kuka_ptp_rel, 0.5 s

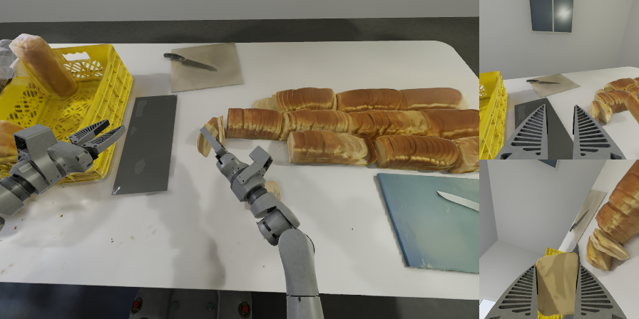R joints -56 -25 1 -96 90 -34 8, 627 -134 182, 81 58 -9, 13 -33 -93, 75. L joints 59 10 -2 -137 -6 55 -17, 610 142 252, 89 -33 -31, -34 -94 1, 50. Camera 226 -250 721, 51 4 -86, 3 -100 -3

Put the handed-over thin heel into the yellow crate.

R: PTP_REL {A1 5.63, A2 8.67, A3 -6.94, A4 9.48, A5 -3.67, A6 5.99, A7 9.55}
R: GRIP(71.5)
L: PTP_REL {A1 -0.06, A2 0.00, A3 0.13, A4 0.11, A5 -0.07, A6 -0.11, A7 -0.06}
L: GRIP(52.1)
